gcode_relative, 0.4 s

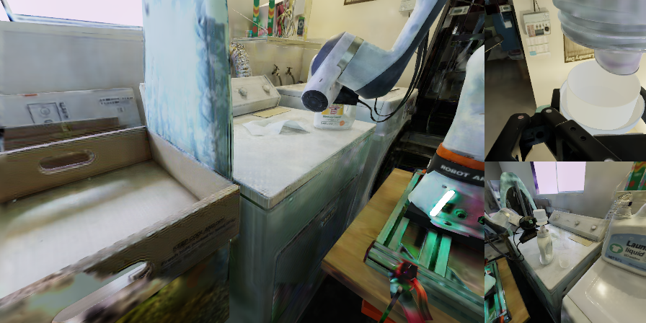R 390 -154 263, 24 -91 33, 96 26 2, 73. Camera 49 639 247, 66 -59 -46, -67 -74 -1

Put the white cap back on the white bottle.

G91 G1 X-0.8 Y0.2 Z-0.2 A0.1 B0.0 C0.1 S32.3
